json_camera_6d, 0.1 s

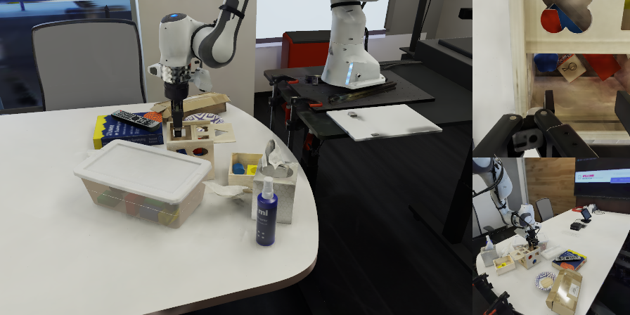R -180 -85 1388, -2 86 50, 13 50 -86, 57. Camera 786, 1 -86 -52
{"arm": {"position": [-0.180, -0.085, 1.388], "rotation": [0.991, -0.046, 0.123, 0.130, 0.502, -0.855], "gripper": 0.057}}

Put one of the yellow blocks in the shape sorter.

{"arm": {"position": [-0.132, -0.117, 1.366], "rotation": [0.995, -0.040, 0.095, 0.102, 0.519, -0.849], "gripper": 0.076}}
